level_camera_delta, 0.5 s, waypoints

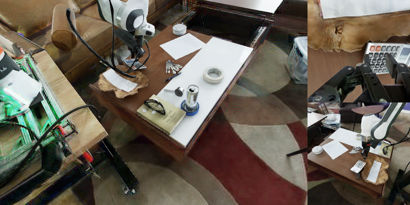R -166 577 781, -25 97 3, -67 -19 72, 31. Camera 715, -8 79 61, 100 10 0

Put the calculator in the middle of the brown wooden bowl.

R546541505528520549501
